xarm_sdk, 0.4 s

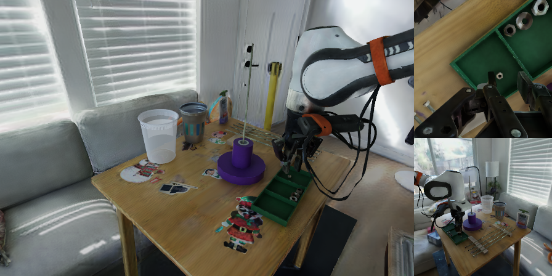R 429 -51 42, -2 4 -100, 72 69 2, 32. Camera 380 534 424, 41 -77 -48, -88 -48 2
arm.set_servo_cartesian([429.0, -51.1, 41.7, 179.0, -2.3, 133.6])
arm.set_gripper_position(309)

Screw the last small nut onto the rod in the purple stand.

arm.set_servo_cartesian([429.0, -56.7, 44.4, 179.9, 0.3, 134.6])
arm.set_gripper_position(305)
